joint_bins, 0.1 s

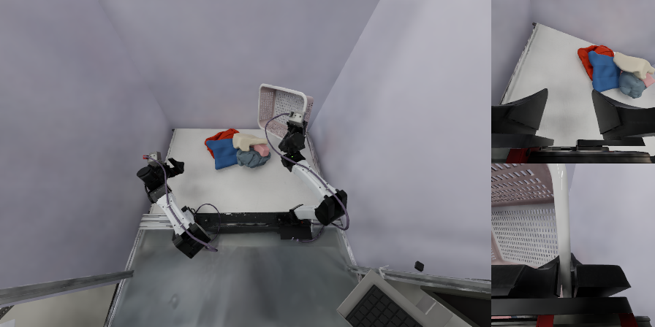R joints 26 75 65 37 59 -40, 376 -299 436, 78 -57 24, -62 -74 26, 11. L joints 42 41 36 -17 42 -5, 258 380 229, 96 -4 -27, 5 -94 33, 88. Camera -178 16 957, 52 -3 -85, -2 -100 3

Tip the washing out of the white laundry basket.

124 126 128 113 128 146 0 128 128 128 128 128 128 255
